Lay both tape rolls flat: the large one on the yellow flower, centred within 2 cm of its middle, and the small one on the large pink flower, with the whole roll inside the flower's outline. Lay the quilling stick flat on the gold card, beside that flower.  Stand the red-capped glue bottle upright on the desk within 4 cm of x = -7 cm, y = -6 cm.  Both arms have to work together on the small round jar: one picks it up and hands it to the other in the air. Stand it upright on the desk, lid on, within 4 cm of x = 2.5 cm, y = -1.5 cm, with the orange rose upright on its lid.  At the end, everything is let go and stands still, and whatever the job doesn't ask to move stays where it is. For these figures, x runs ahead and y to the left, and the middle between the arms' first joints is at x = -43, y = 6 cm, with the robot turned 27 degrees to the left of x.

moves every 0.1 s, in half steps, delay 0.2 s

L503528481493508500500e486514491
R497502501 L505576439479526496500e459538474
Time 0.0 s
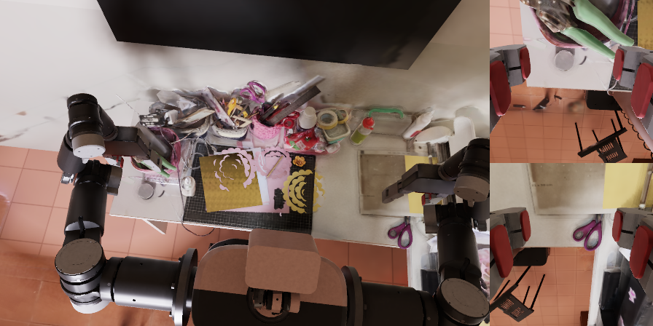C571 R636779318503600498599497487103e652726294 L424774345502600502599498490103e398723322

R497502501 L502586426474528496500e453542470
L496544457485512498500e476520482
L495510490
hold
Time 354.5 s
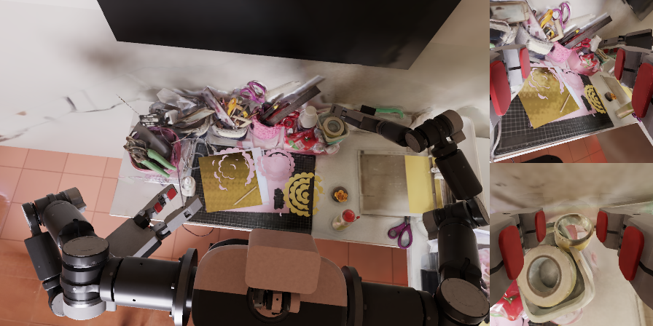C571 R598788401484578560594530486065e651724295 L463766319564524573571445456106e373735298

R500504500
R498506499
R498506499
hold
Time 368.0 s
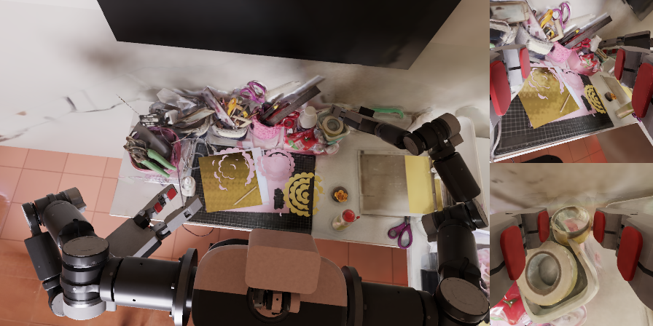C571 R596790401483577562593533485059e652726294 L463766319564524573571445456106e373735298

hold
hold
hold
hold
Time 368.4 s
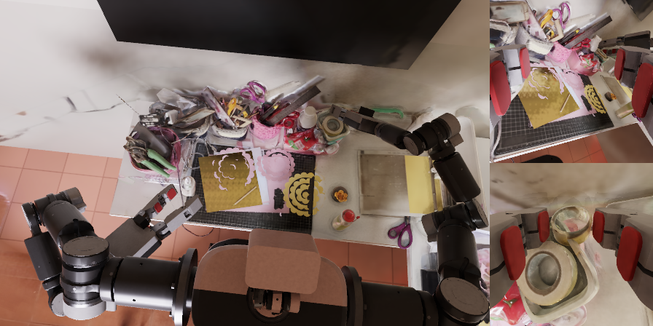C571 R596790401483577562593533485057e652726294 L463766319564524573571445456106e373735298

hold
hold
hold
hold
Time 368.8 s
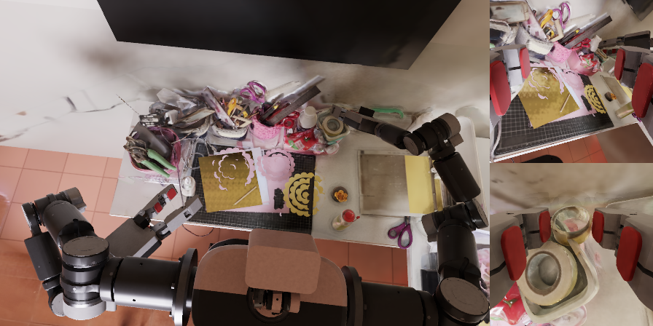C571 R596790401483577562593533485059e652726294 L463766319564524573571445456106e373735298

hold
hold
hold
hold
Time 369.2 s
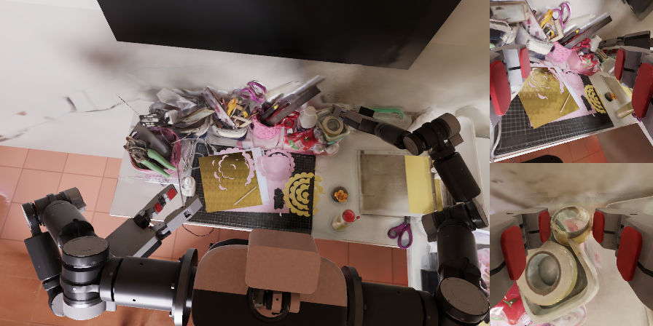C571 R596790401483577562593533485060e652726294 L463766319564524573571445456106e373735298

hold
hold
hold
hold
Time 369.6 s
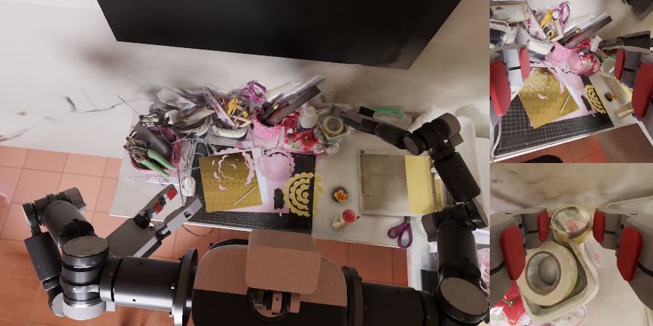C571 R596790401483577562593533485058e652726294 L463766319564524573571445456106e373735298

hold
hold
hold
hold
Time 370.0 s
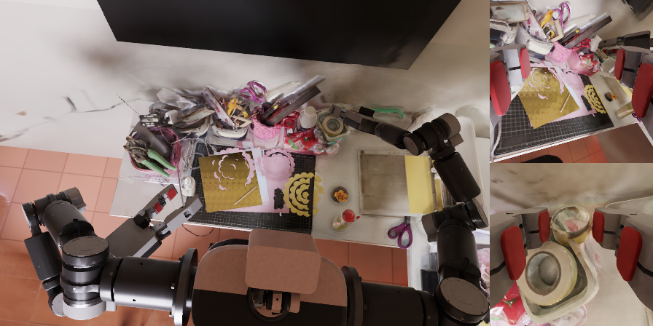C571 R596790401483577562593533485057e652726294 L463766319564524573571445456106e373735298

hold
hold
hold
hold
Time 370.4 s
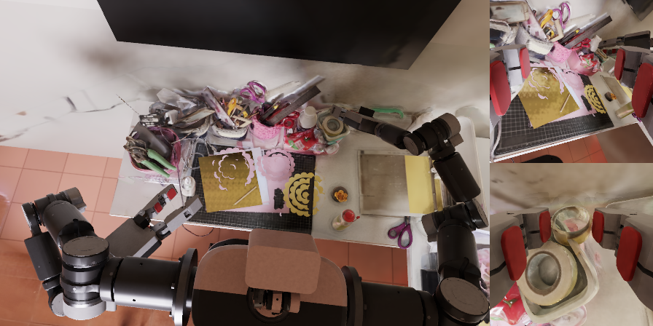C571 R596790401483577562593533485060e652726294 L463766319564524573571445456106e373735298

hold
R500500500500500500505
hold
hold
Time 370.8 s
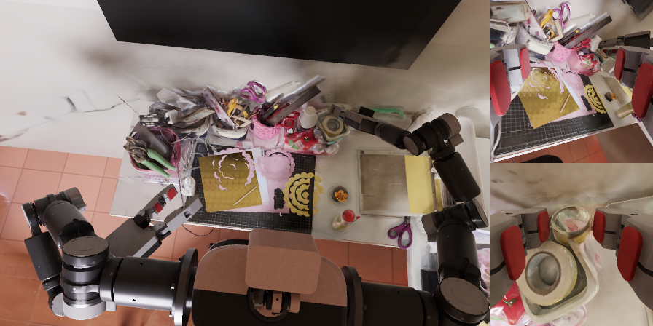C571 R596790401483577562593533485058e652726294 L463766319564524573571445456106e373735298

hold
hold
hold
hold
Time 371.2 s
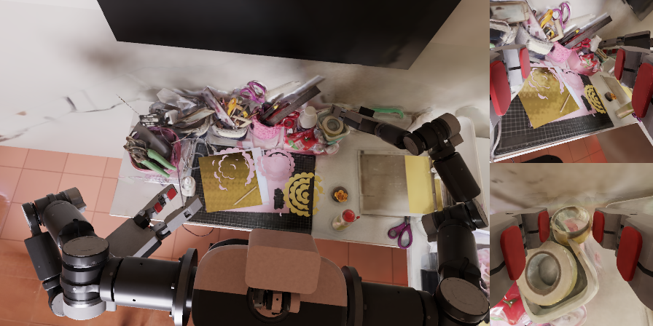C571 R596790401483577562593533485057e652726294 L463766319564524573571445456106e373735298

hold
hold
hold
hold
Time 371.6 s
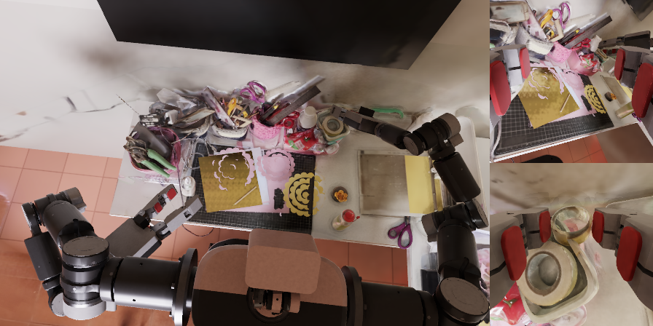C571 R596790401483577562593533485060e652726294 L463766319564524573571445456106e373735298

hold
hold
hold
hold
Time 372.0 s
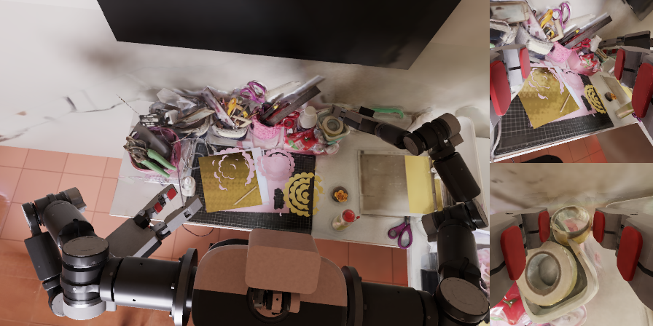C571 R596790401483577562593533485060e652726294 L463766319564524573571445456106e373735298

hold
hold
hold
hold
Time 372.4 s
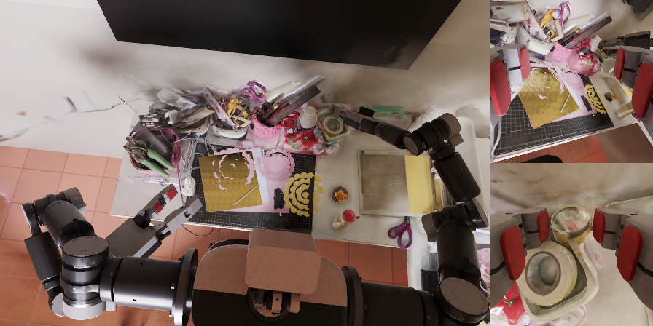C571 R596790401483577562593533485057e652726294 L463766319564524573571445456106e373735298

hold
hold
hold
hold
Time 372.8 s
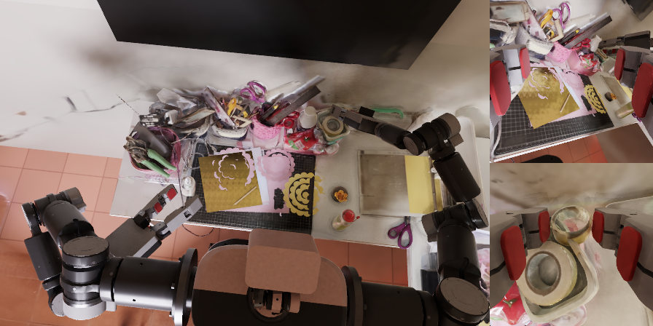C571 R596790401483577562593533485057e652726294 L463766319564524573571445456106e373735298

hold
hold
hold
hold
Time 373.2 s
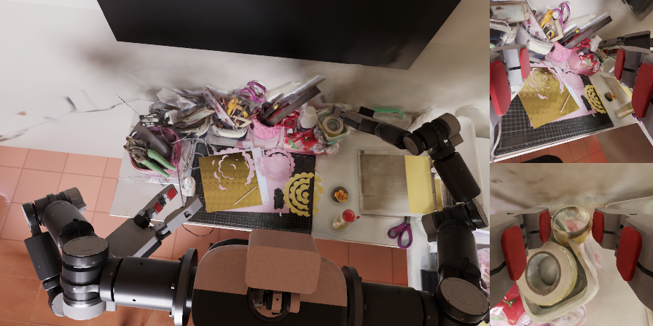C571 R596790401483577562593533485060e652726294 L463766319564524573571445456106e373735298

hold
hold
hold
hold
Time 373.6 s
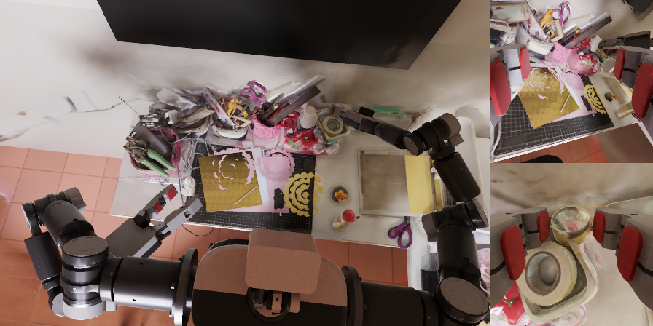C571 R596790401483577562593533485059e652726294 L463766319564524573571445456106e373735298

hold
hold
hold
hold
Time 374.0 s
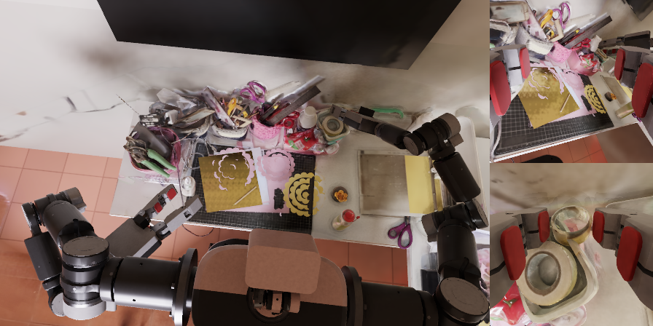C571 R596790401483577562593533485057e652726294 L463766319564524573571445456106e373735298

hold
hold
hold
hold
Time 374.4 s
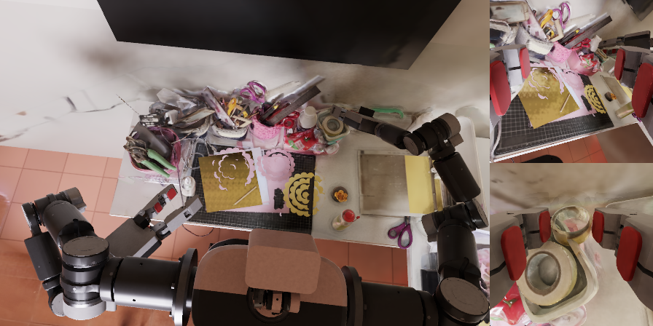C571 R596790401483577562593533485059e652726294 L463766319564524573571445456106e373735298

hold
hold
hold
hold
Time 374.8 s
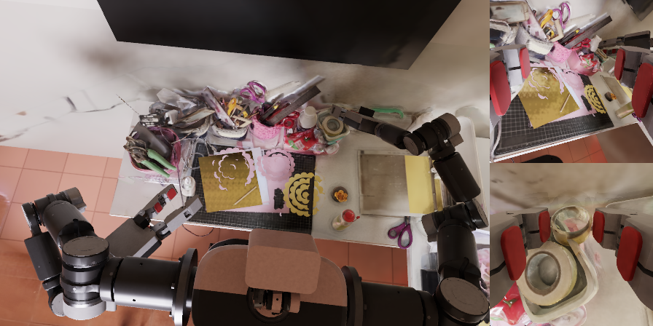C571 R597790401483577562593533485060e652726294 L463766319564524573571445456106e373735298

hold
hold
hold
hold
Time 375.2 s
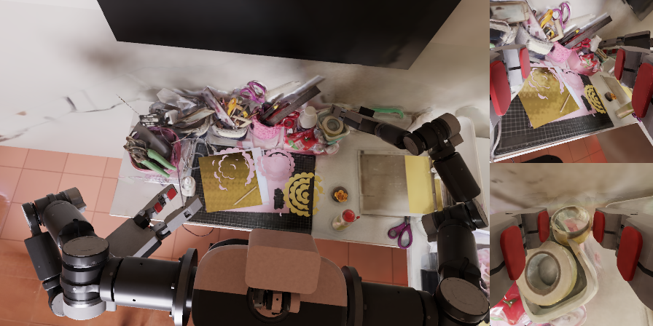C571 R597790401483577562593533485058e652726294 L463766319564524573571445456106e373735298

R500500500500500500505
hold
hold
hold
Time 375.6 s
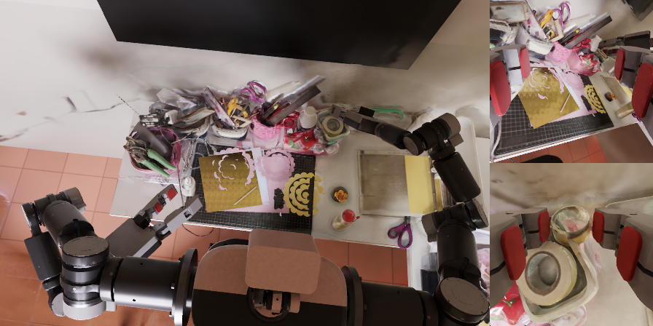C571 R597790401483577562593533485057e652726294 L463766319564524573571445456106e373735298

hold
R501498503497498498500
R500494504495496497500
R500496504495496497500
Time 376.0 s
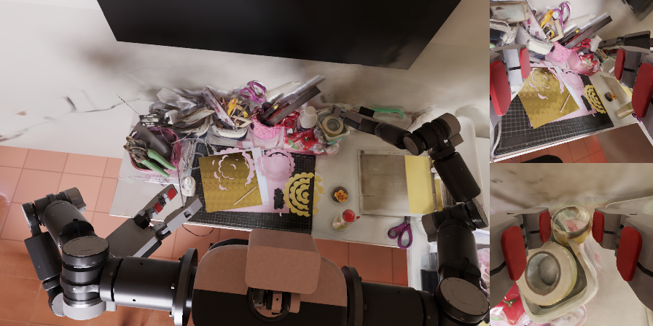C571 R597790402483578561594532485060e651725295 L463766319564524573571445456106e373735298

R500498504492496497500
R501498503494496498500
R500498504494496498500
R500500504495496497500
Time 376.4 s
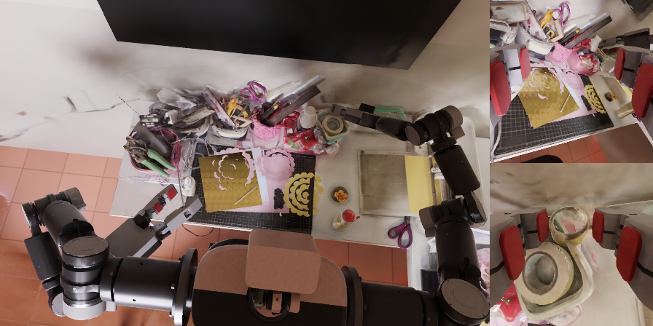C571 R597790402483581556595529487058e648722298 L463766319564524573571445456106e373735298

R498500503497496498500
R501500503497498498500
hold
hold
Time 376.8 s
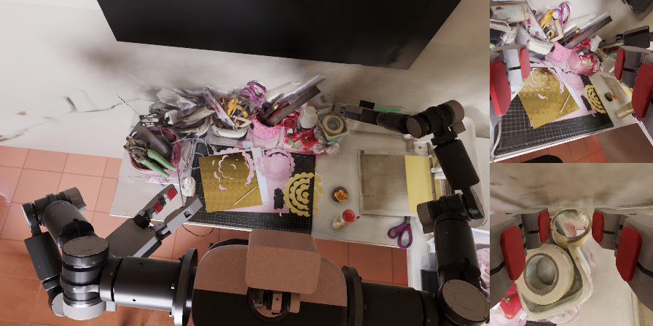C571 R597790403483583553596527488059e646719299 L463766319564524573571445456106e373735298

hold
hold
hold
hold
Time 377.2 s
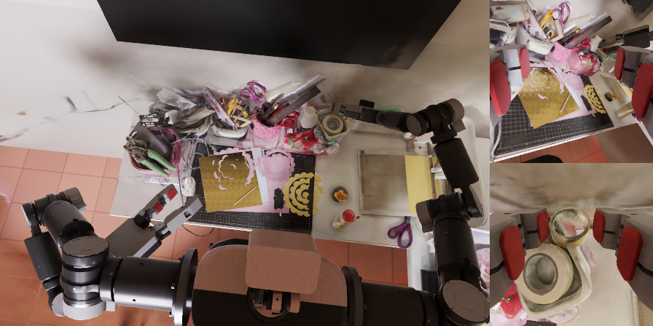C571 R597790403483583553596527488058e645719300 L463766319564524573571445456106e373735298

R500500500500500500505
hold
hold
hold
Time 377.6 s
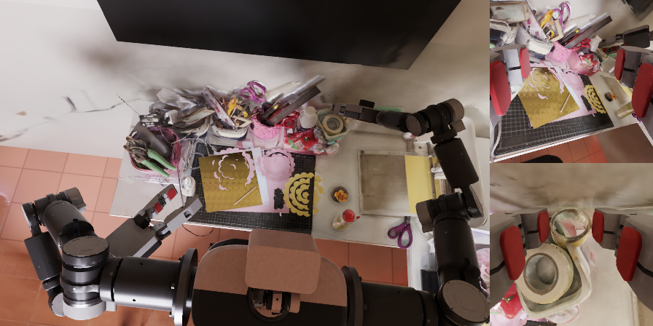C571 R597789403483583553596527488057e645719300 L463766319564524573571445456106e373735298

hold
hold
hold
hold
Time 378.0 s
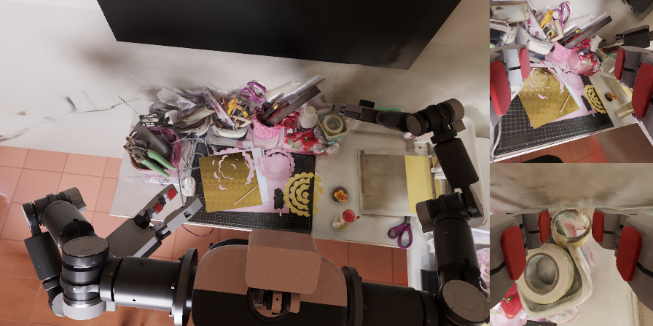C571 R597789403483583553596527488059e645719300 L463766319564524573571445456106e373735298

hold
hold
hold
hold
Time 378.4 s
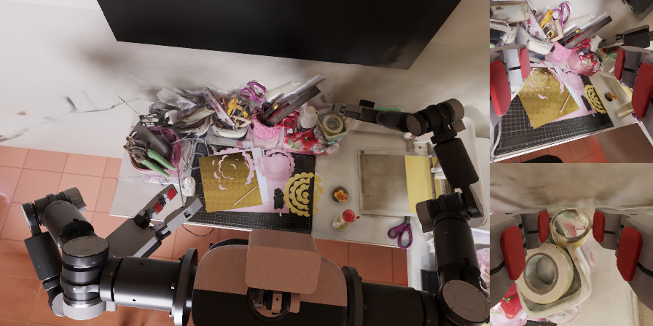C571 R597789403483583553596527488058e645719300 L463766319564524573571445456106e373735298

hold
hold
hold
hold
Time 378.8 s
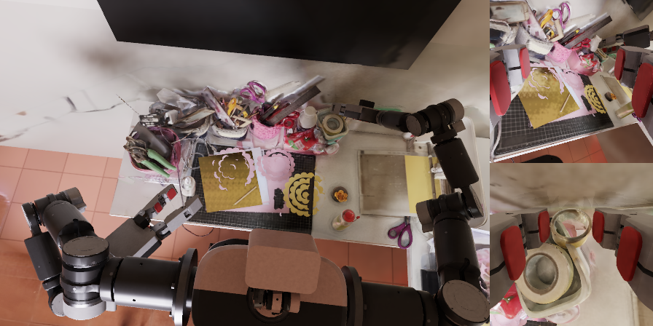C571 R597789403483583553596527488057e645719300 L463766319564524573571445456106e373735298

hold
hold
hold
hold
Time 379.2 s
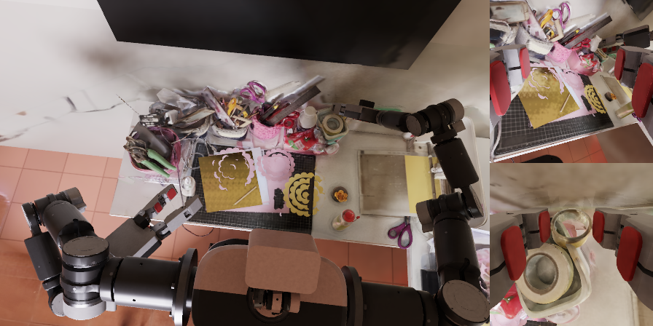C571 R597789403483583553596527488058e645719300 L463766319564524573571445456106e373735298

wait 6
R497500501
R496502502
hold
hold
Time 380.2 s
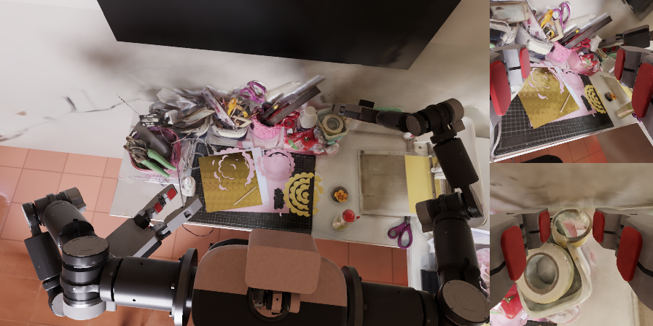C571 R597790403483583553596527488058e645719300 L463766319564524573571445456106e373735298

R500500500500500500494
R499502502500498500494
R499502502500500500508
hold
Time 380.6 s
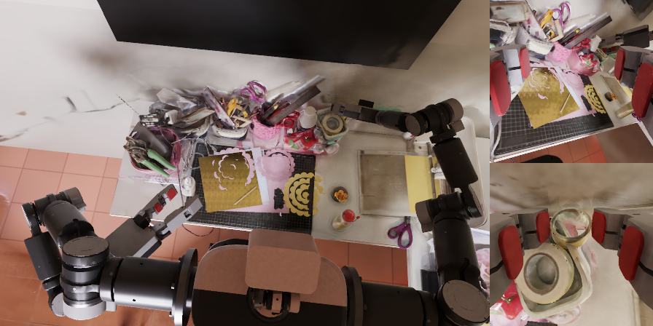C571 R597790403483583553596526489050e645719300 L463766319564524573571445456106e373735298

hold
hold
R500500500500500500505
hold
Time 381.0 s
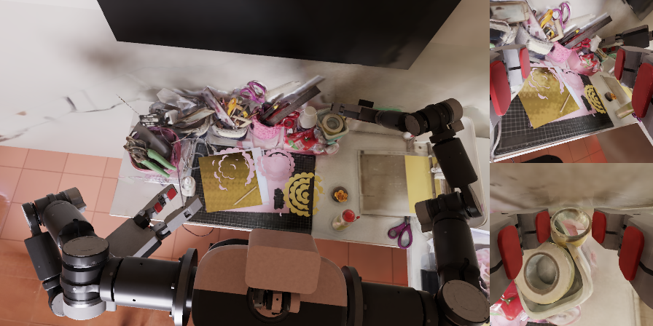C571 R597790404483583553596527489052e645719300 L463766319564524573571445456106e373735298

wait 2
R500498500
R500496500
R500494500
R500492500
R500494500
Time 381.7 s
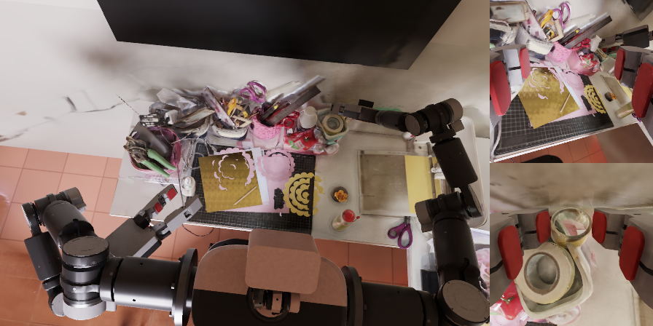C571 R597790403483583553596527488051e645719300 L463766319564524573571445456106e373735298

hold
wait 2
R500494500
R500488500
R499484502
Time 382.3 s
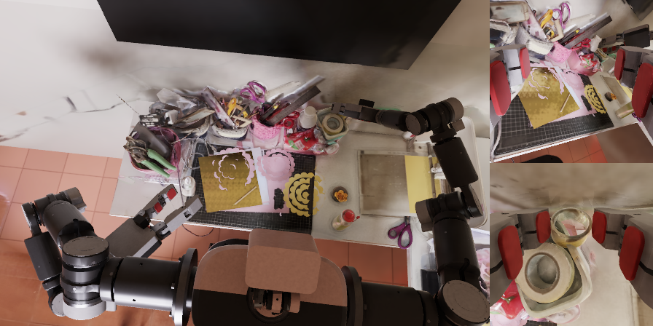C571 R597789403483583553596527488051e645718300 L463766319564524573571445456106e373735298

R501484503
R500482500
R500480500
R499480497
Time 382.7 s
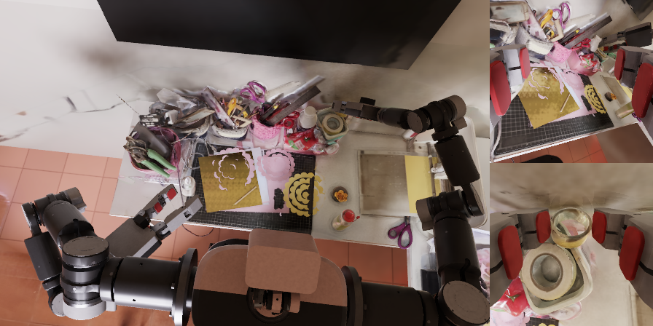C571 R597786403483583553596526488051e645716301 L463766319564524573571445456106e373735298

R499480494
R501482491
R499480487
R500488493
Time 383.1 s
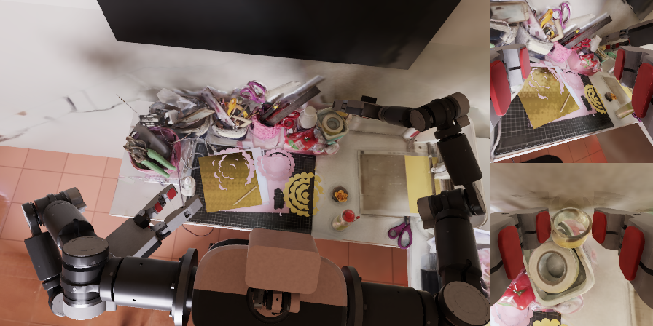C571 R596782402483583553596527488051e645714301 L463766319564524573571445456106e373735298

hold
hold
hold
R495494497501494498500e503500499
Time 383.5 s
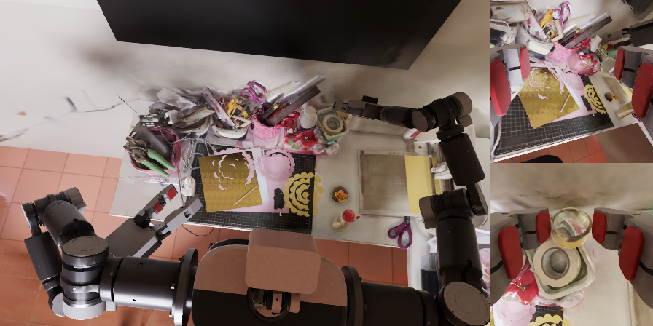C571 R596780401483583553596527489051e646713300 L463766319564524573571445456106e373735298

R476476489506484494500e506496499
R456458477511470486500e508490498
R440446460516456479500e508484498
R428442442519446474500e511480498
R426450422520438468500e512478496
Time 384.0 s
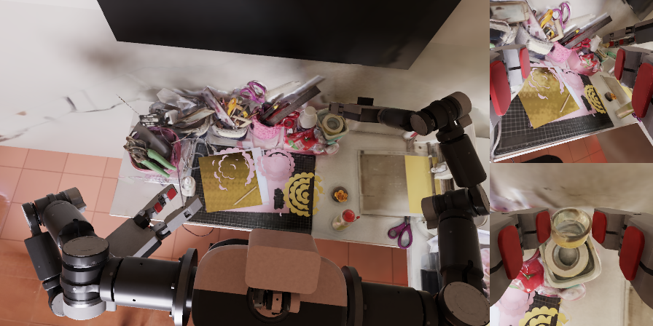C571 R588772396479581555598517511051e647712300 L463766319564524573571445456106e373735298

R429462406519436467500e512478496
R439476398517438466500e509478496
R452488396516442467500e509480496
R466498405513450473500e508482495
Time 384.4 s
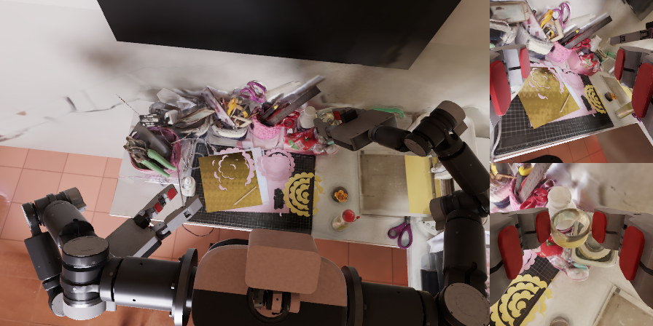C571 R572764377473580554583490555051e649708299 L463766319564524573571445456106e373735298

R480502426509462478500e506486499
R491502454504478486500e501492498
R496502483500492496500e500496500
hold
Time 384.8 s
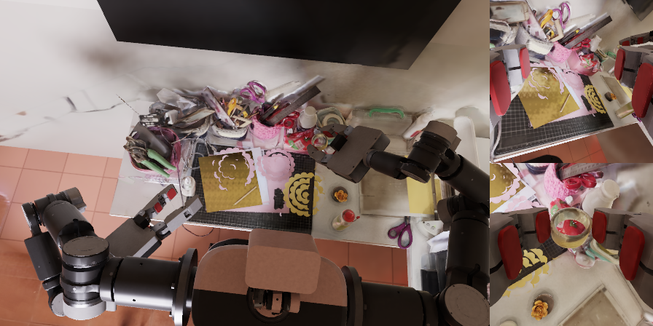C571 R567764361471580552561474575051e651705299 L463766319564524573571445456106e373735298

hold
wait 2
R489506502501498503500e496506502
R459524509500494507500e489528507
R418548517498490515500e476554511
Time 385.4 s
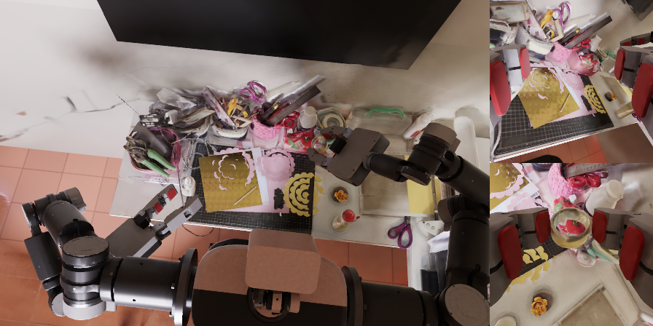C571 R566764360470580552560474576051e650707299 L463766319564524573571445456106e373735298

R386568520496488521500e465580511
R370584519496486526500e457600504
R358596512496486528500e452614493
R357604502498488529500e446618480
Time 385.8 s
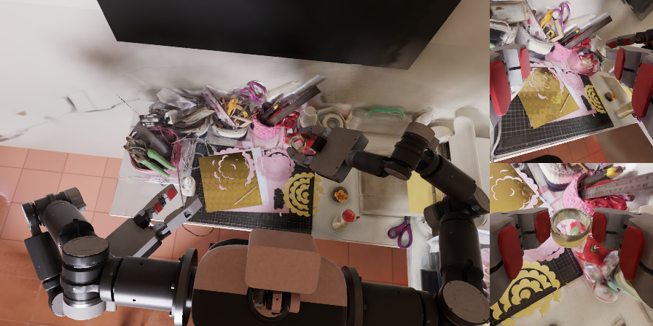C571 R544777365454575547556483581051e644721299 L463766319564524573571445456106e373735298

R363604489499490528500e445616467
R377600477501492524500e444608458
R393588468501494522500e448594451
R412572463501496517500e454576452
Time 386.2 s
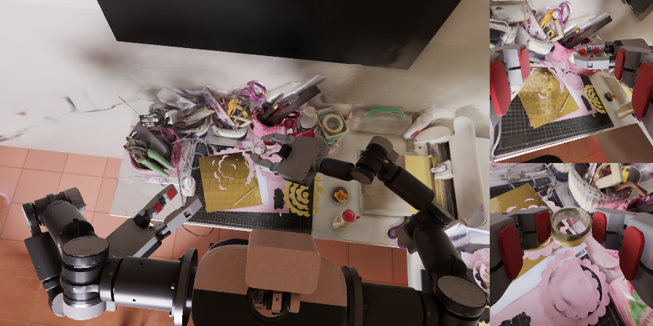C571 R515798365437564544552493585051e634743294 L463766319564524573571445456106e373735298

R435552468501498513500e466554460
R462530478500498507500e480530476
R485512490e492512490
R497502498
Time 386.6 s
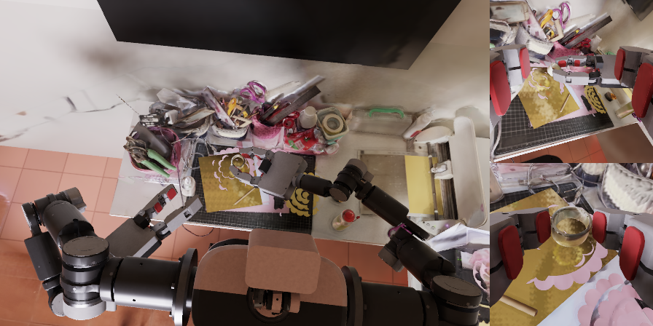C571 R502809359430557543550497587051e626755287 L463766319564524573571445456106e373735298

hold
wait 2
R497508501
R494518498
R495520497e487518483
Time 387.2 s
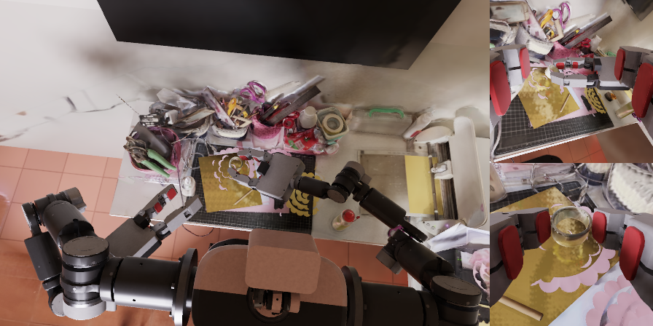C571 R501810359430557543550497587051e625757286 L463766319564524573571445456106e373735298

R495518497e488518481
R497514498
R498512499
R500506500
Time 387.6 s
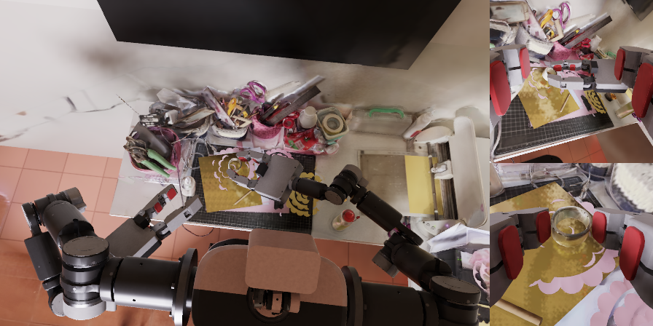C571 R500814359430557543550497587051e623759284 L463766319564524573571445456106e373735298

R501504498
R498502499500500500515e496508491
R498500499500500500515e495508490
R498496499500500500518
